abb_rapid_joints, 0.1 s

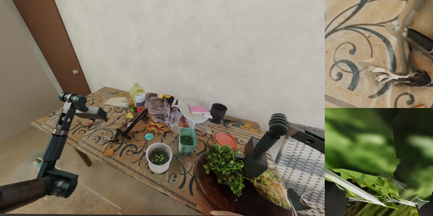R joints -41 23 40 -122 77 99 -11, 379 -420 119, 1 0 -100, 86 -51 1, 38. L joints -121 -87 103 -106 -6 107 -11, 654 407 185, 47 -3 -88, -7 -100 0, 80. Torso joints 124. Base. Camera 100 -2 685, 81 -1 -58, 0 -100 2
T_ROB_R: MoveAbsJ [-41.1,23.2,39.9,-121.7,77.4,98.6,-10.9], vmax, fine, tool0;
T_ROB_R: g_MoveTo 37.9;
T_ROB_L: MoveAbsJ [-121.3,-86.9,103.3,-105.7,-5.9,107.4,-11.5], vmax, fine, tool0;
T_ROB_L: g_MoveTo 80.0;
Set_torso [123.8];
Set_base [0.0,0.0,0.0];

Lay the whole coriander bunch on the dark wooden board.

T_ROB_R: MoveAbsJ [-42.0,23.2,39.6,-121.5,76.5,97.6,-11.0], vmax, fine, tool0;
T_ROB_R: g_MoveTo 65.7;
Set_base [-0.1,0.0,0.0];
